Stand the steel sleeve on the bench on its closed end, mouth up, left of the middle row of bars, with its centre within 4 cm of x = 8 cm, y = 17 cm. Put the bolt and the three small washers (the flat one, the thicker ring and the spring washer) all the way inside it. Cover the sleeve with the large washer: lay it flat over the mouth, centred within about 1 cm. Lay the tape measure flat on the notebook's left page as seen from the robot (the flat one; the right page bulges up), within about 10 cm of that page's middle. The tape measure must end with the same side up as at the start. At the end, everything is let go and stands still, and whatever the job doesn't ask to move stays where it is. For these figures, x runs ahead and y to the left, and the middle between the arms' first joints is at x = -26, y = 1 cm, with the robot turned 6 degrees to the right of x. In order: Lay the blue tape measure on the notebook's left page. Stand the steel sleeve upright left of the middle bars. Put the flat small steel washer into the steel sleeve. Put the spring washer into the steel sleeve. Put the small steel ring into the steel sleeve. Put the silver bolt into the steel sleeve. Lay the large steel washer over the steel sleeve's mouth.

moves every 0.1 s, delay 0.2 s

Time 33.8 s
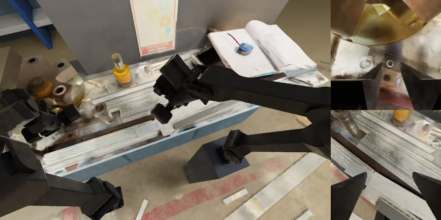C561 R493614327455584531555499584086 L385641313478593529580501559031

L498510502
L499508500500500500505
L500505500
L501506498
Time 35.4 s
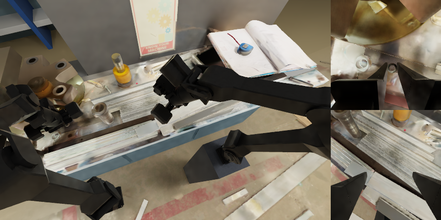C561 R493614327455584531555499584086 L391633315485597519580501560014

L552462510499502501490
L554465510508503507490
L555477508513507508490
L554484507514509506490
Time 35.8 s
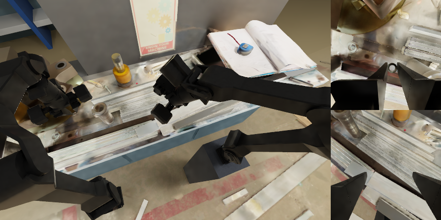C561 R493614327455584531555499584086 L411617320485598516582503557014

L539497505509507503490
L524504505505505502490
L509505503
L503501501
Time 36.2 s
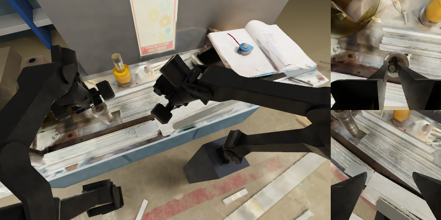C561 R493614327455584531555499584086 L427614322482593530587501550014

hold
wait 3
L500505503
L500510505
L501512505
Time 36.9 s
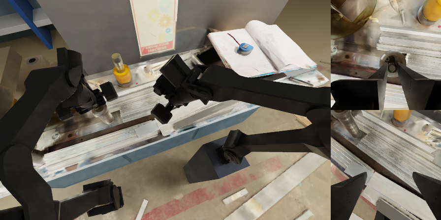C561 R493614327455584531555499584086 L428615323481593531587501549014

L500511503
L500506502499500500514
L500503500499500500513
L500500500500501500512
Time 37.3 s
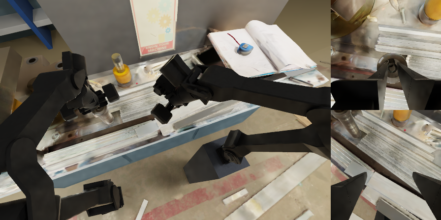C561 R493614327455584531555499584086 L428619324481593531587501549014

hold
hold
hold
L498491504501492497500
